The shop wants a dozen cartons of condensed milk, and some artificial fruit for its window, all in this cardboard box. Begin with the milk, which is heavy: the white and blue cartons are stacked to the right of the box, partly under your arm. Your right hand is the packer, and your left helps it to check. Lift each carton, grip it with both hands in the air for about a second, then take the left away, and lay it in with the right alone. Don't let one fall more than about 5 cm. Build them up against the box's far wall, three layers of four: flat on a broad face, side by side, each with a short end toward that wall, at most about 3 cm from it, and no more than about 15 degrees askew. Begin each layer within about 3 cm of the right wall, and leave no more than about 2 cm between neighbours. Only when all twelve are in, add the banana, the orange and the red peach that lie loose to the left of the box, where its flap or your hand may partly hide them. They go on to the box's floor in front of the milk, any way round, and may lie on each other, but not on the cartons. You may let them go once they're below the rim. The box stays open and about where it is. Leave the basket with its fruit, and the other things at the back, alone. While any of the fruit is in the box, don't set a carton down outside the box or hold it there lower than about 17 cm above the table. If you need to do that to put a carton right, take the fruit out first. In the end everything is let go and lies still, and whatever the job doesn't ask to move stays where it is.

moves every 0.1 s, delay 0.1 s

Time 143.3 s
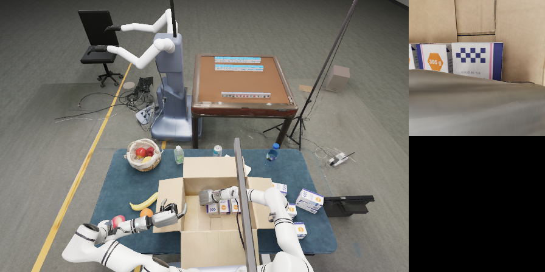C548 R515808388539592493408539499060e578708345 L469742359525553581596496473087e405686304

R499501497
R499501498
R499500498500499500537
R499500498500499500537
R499497498500499500523
R500494500500500500506
R500486501
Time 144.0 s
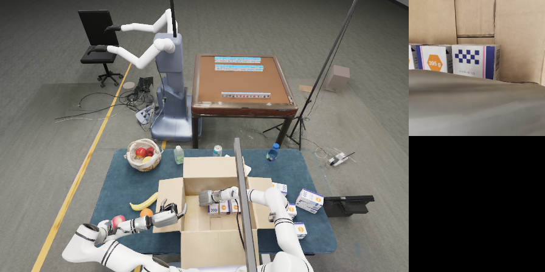C548 R515808387539592493408539498082e579705345 L469742359525553581596496473087e405686304

R500478501
R504465501501503501500
R510456501501505501500
R523448504502511502500
R533444502502516503500
